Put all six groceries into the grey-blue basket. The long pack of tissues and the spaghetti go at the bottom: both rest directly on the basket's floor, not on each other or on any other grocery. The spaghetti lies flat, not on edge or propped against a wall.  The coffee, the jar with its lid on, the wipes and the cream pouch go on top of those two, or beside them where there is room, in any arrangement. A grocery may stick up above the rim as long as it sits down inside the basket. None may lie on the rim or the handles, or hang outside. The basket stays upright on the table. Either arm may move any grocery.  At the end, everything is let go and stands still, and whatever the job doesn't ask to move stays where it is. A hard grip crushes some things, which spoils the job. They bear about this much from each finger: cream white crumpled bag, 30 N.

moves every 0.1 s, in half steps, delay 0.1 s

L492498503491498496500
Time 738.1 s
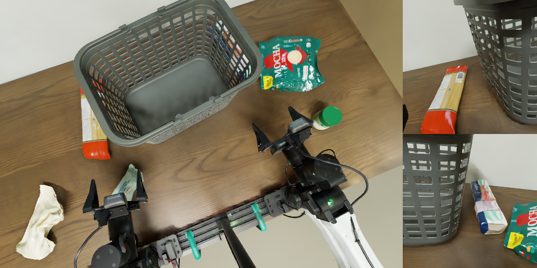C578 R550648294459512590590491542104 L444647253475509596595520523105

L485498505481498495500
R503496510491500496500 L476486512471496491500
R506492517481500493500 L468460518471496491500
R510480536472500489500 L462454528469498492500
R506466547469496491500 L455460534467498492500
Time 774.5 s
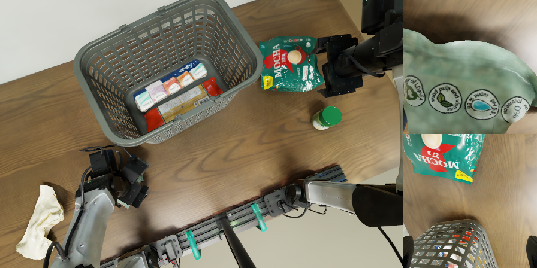C578 R574626313494596526516527405085 L442694244496600502587504450105

R550526487493498495500
R550526487493498495500
R557532485493498495500
R569544481489502494500
R550530487494498493500
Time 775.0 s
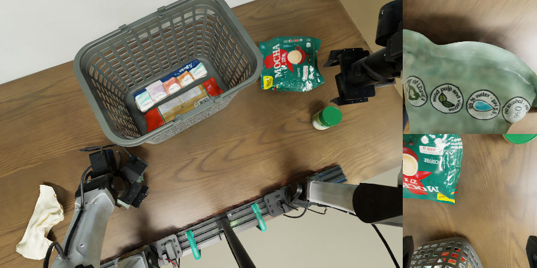C578 R585633310497598519512519403085 L442694244496600502587504450105

R548532486492498493500
R558542483490500492500
R570552479486502491500
R553540484488500491500
R550546487488500493500
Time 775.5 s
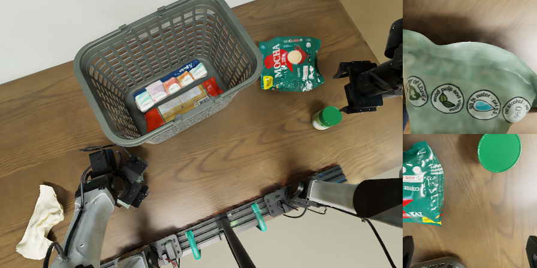C578 R596642306501599513509513401085 L442693244496600502587504450105

R549554489486500492500
R551562485483500494500
R544554487485500494500
R532538489489498496500
R526532493491498496500
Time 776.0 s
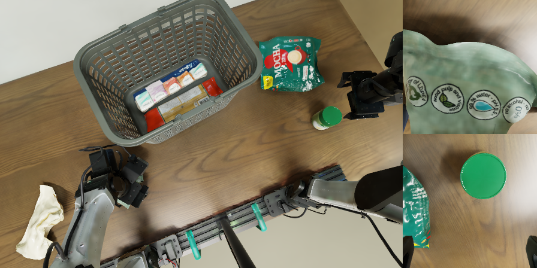C578 R604650304503600507506506400085 L442693244496600502587504450105

R524532494491498496500
R522534493491500496500
R520532493491500496500
R519528494493500497500
R519526494493500497500
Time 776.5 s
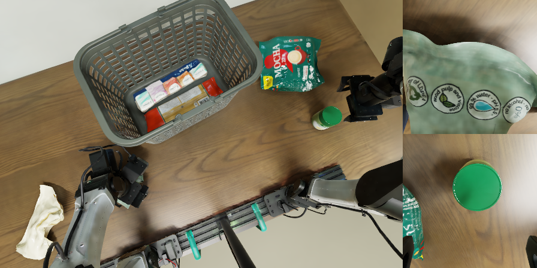C578 R606654303504600504506504400085 L442693244496600502587504450105

R519526494492498499500
R519526494490498498500
R517522496493498497500
R512518496494498498500
R510512495
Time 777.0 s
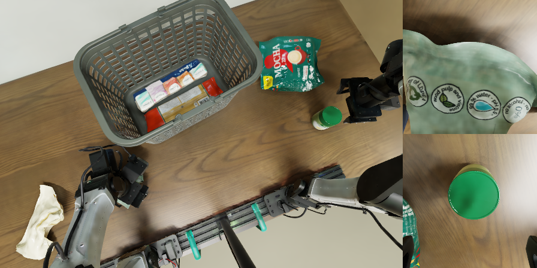C578 R607657303505600502505502400085 L442693244496600502587504450105

R510510497
R511510498
R511510498
R510510497
R505506498
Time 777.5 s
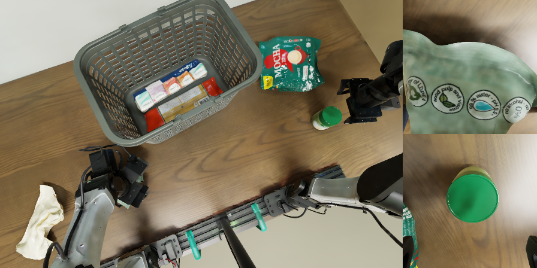C578 R608658302505600501506501400085 L442693244496600502587504450105

R503504499
hold
hold
hold
hold
R502522501500498500520 L501500498499500502460
